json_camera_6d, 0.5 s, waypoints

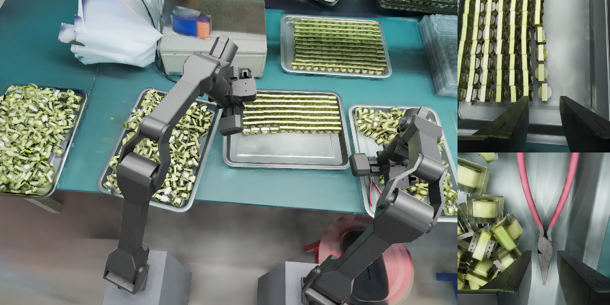R 430 61 888, 4 46 89, -100 5 2, 19. L 37 -116 853, 48 29 83, 2 94 -34, 22. Camera 853, 2 -44 -90
{"right": {"position": [0.430, 0.061, 0.888], "rotation": [0.037, 0.887, -0.461, -0.999, 0.051, 0.017], "gripper": 0.019}, "left": {"position": [0.037, -0.116, 0.853], "rotation": [0.877, -0.181, -0.445, 0.021, 0.940, -0.341], "gripper": 0.022}}

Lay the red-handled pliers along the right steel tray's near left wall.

{"right": {"position": [0.426, 0.045, 0.824], "rotation": [0.036, 0.885, -0.464, -0.999, 0.049, 0.016], "gripper": 0.019}, "left": {"position": [0.037, -0.115, 0.853], "rotation": [0.877, -0.181, -0.445, 0.021, 0.940, -0.341], "gripper": 0.024}}
